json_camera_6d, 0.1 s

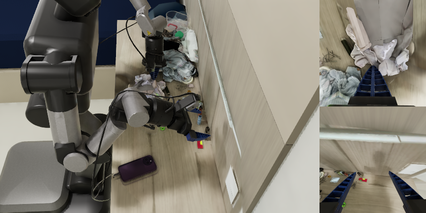R 151 63 1103, 82 21 53, 21 76 -62, 102. L -30 -150 1587, -2 80 59, -99 -10 9, 0. Camera 1149, 0 -64 -77
{"right": {"position": [0.151, 0.063, 1.103], "rotation": [0.531, -0.621, -0.577, 0.211, 0.756, -0.619], "gripper": 0.102}, "left": {"position": [-0.030, -0.150, 1.587], "rotation": [-0.134, 0.585, -0.800, -0.991, -0.099, 0.093], "gripper": 0.000}}

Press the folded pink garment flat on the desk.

{"right": {"position": [0.151, 0.063, 1.103], "rotation": [0.531, -0.621, -0.577, 0.211, 0.756, -0.619], "gripper": 0.102}, "left": {"position": [-0.037, -0.148, 1.588], "rotation": [-0.132, 0.586, -0.799, -0.991, -0.100, 0.090], "gripper": 0.000}}
